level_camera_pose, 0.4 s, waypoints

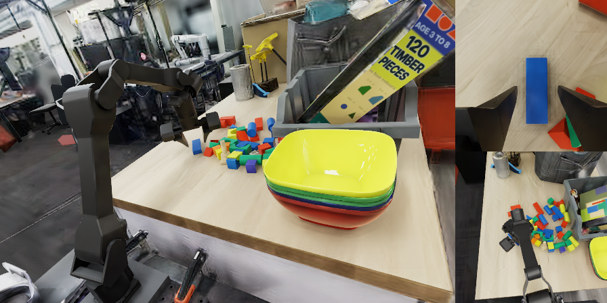R -179 326 739, -7 93 37, 99 1 16, 54. Camera 353, -10 46 88, 98 21 0
R455582435493593537599501516054

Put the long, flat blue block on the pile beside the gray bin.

R455583435493593537599501516052
